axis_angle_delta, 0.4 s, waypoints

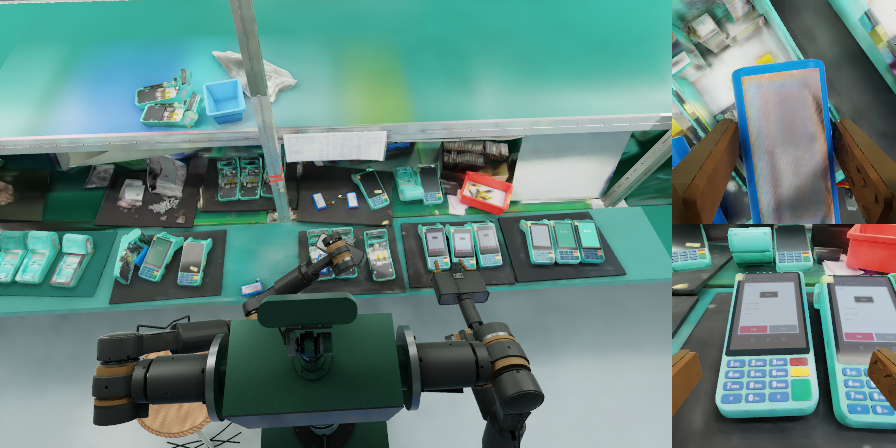R 357 -422 85, 93 1 -36, 1 -100 0, 72. L 403 -100 71, 29 -18 -94, -51 -86 0, 37. Camera -166 -34 1179, 53 -3 -85, -5 -100 0

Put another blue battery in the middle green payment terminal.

right position: 0.0 0.0 0.0; gripper: 7.2
left position: 0.0 0.1 -1.1; rotation: 0.86 0.23 0.45 0.3; gripper: 2.6
